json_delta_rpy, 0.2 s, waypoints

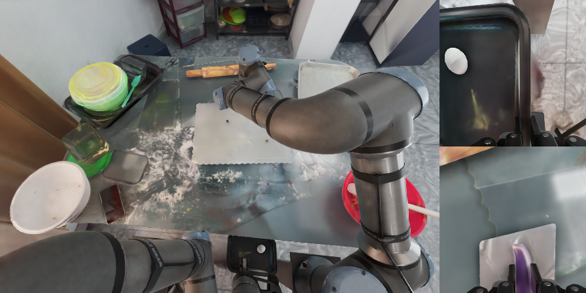R 779 -34 23, 31 -4 -95, -18 -98 -2, 19. L 0 -45 -46, 17 0 -98, -98 0 -17, 12. Camera 70 4 773, 47 9 -88, 9 -99 -5

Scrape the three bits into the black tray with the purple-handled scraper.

{"right": {"position": {"x": -6.5, "y": 0.2, "z": -0.2}, "rotation": {"roll": 0.0, "pitch": 0.1, "yaw": 0.0}, "grip": 0.00}, "left": {"rotation": {"roll": 0.0, "pitch": 0.1, "yaw": -0.1}, "grip": 0.00}}
